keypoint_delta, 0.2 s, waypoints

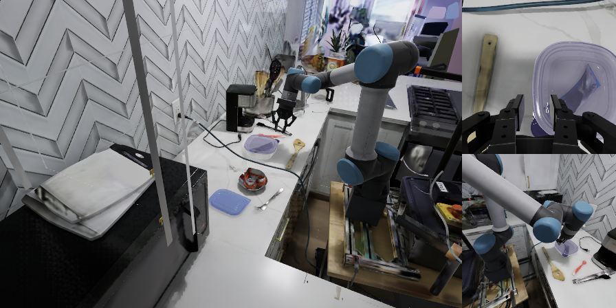R 253 728 1267, -21 93 -29, -94 -11 33, 28. Camera 875, 0 57 82, 100 0 0

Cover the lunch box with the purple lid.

done
